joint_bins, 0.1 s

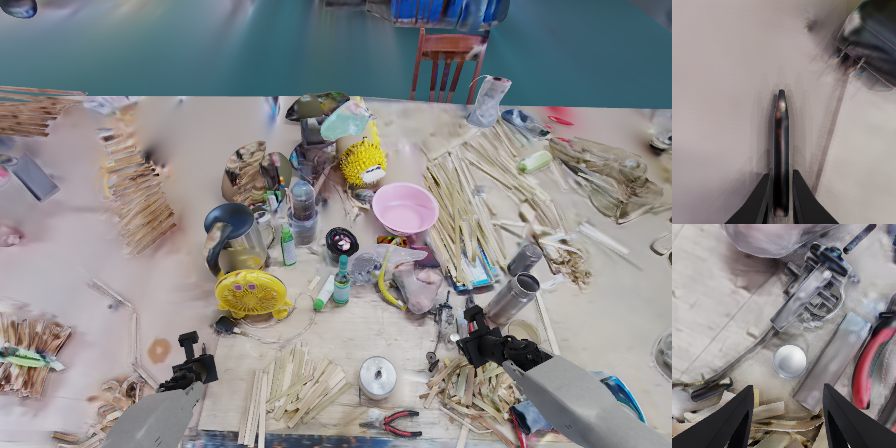R joints 4 -43 32 83 -34 -28 4, 465 -310 101, 49 22 -84, 42 -91 1, 43. L joints -7 37 -28 -71 61 14 -21, 428 420 19, 52 15 -84, 28 -96 0, 14. Torso joints -123. Base. Camera 163 60 1009, 61 -2 -79, 0 -100 2

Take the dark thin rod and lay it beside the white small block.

128 128 128 128 128 128 128 126 126 129 129 121 128 129 125 107 128 128 128 128
